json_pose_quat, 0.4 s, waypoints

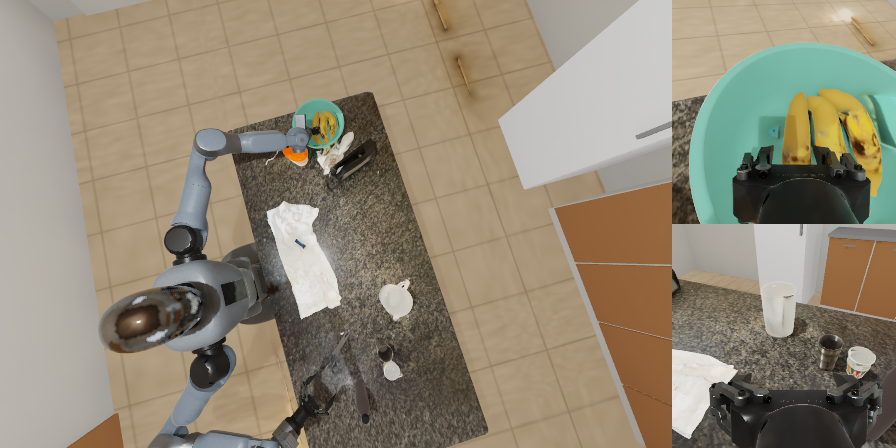R 301 -442 247, 75 32 -57, 39 -92 0, 103. L 555 690 21, 31 50 -81, 92 -35 14, 53. Camera 476 8 1329, 3 12 -99, 96 -29 0
{"right": {"position": [0.301, -0.442, 0.247], "rotation": [0.094, -0.869, -0.178, -0.452], "gripper": 0.103}, "left": {"position": [0.555, 0.690, 0.021], "rotation": [0.116, -0.771, -0.556, -0.288], "gripper": 0.053}}

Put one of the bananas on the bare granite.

{"left": {"position": [0.556, 0.691, 0.020], "gripper": 0.040}}
